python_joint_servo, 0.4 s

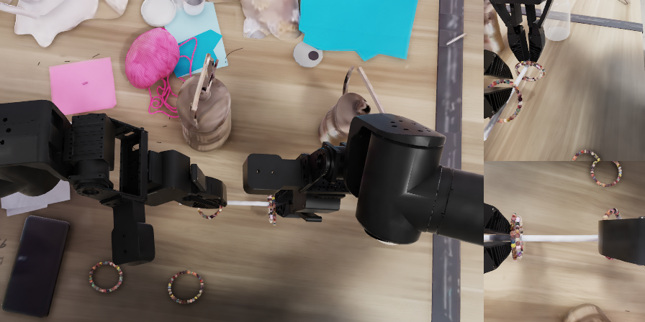R joints -101 -46 105 -126 -51 54 38, 359 -73 79, -5 30 -95, 99 17 0, 7. L joints -62 60 -68 -124 -11 -18 -58, 340 34 141, 5 -60 -80, -19 78 -60, 9. Camera 147 -30 974, 29 4 -96, 13 -99 0
right.servo_j([-1.759, -0.797, 1.837, -2.192, -0.896, 0.945, 0.658])
right.gripper.move(0.007)
left.servo_j([-1.085, 1.039, -1.180, -2.172, -0.197, -0.317, -1.018])
left.gripper.move(0.009)

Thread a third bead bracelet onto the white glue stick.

right.gripper.move(0.000)
left.servo_j([-1.086, 1.007, -1.190, -2.162, -0.206, -0.295, -1.033])
left.gripper.move(0.022)
